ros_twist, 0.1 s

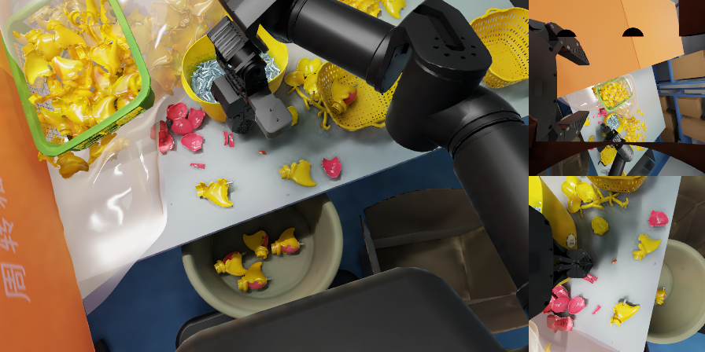R 485 -53 13, 1 0 -100, -27 96 0, 0. L 369 343 531, 54 -12 -83, -27 -96 -3, 108. Camera 139 7 753, 29 -9 -95, -30 -95 0

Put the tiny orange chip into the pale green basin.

right_twist: {linear: {x: 0.000, y: -0.004, z: 0.012}, angular: {x: 0.00, y: 0.00, z: 0.00}}
right_gripper: {position: 0.000}
left_twist: {linear: {x: 0.000, y: 0.000, z: 0.000}, angular: {x: 0.00, y: 0.00, z: 0.00}}
left_gripper: {position: 0.108}
